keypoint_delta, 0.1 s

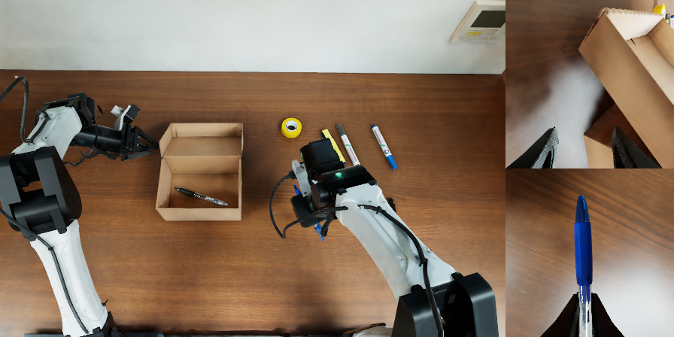R 134 746 245, -6 98 17, 93 0 36, 9. L -257 786 426, 79 61 10, 62 -78 -9, 40. Camera 835, 1 90 43, 100 -1 0

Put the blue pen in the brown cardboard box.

R463442512495497510475497511 L500500500503496500497503500
